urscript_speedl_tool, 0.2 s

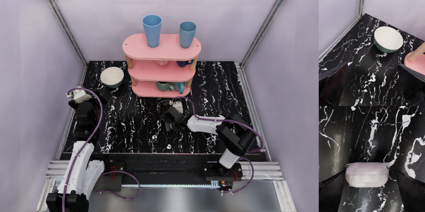R 93 955 420, -8 83 55, 98 -2 17, 87. L -340 720 469, -36 13 92, 90 -22 38, 87. Camera 973, -1 87 50, 100 1 0

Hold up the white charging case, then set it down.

speedl(in_tool([0.004, -0.003, 0.000, 0.00, 0.00, 0.00]), a=5) # right
rq_move(0) # right
speedl(in_tool([0.000, 0.000, 0.000, 0.00, 0.00, 0.00]), a=5) # left
rq_move(0) # left
